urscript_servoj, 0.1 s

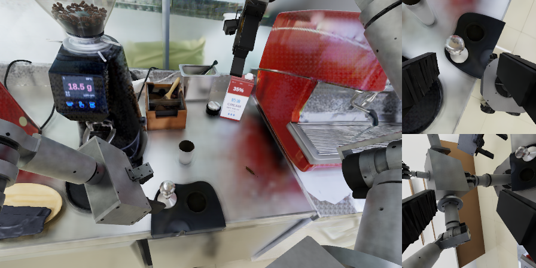R joints 49 61 -100 -43 -138 128 -50, 510 -315 407, -68 58 -45, 35 -28 -89, 72. L joints -4 92 -36 -99 -60 91 -25, 421 -73 158, 4 -51 -86, -100 -8 0, 71. Base. Head -30 48. Camera 210 -25 574, 57 -42 -71, -47 -87 14
servoj([0.8594, 1.0613, -1.7506, -0.7523, -2.4076, 2.2359, -0.8720]) # right
rq_move(0) # right
servoj([-0.0628, 1.6129, -0.6252, -1.7309, -1.0426, 1.5869, -0.4356]) # left
rq_move(2) # left
set_base([0.000, 0.000, 0.0000])
set_head([-0.5219, 0.8372])

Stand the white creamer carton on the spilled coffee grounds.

servoj([0.8561, 1.0613, -1.7560, -0.7521, -2.4077, 2.2290, -0.8719]) # right
rq_move(0) # left
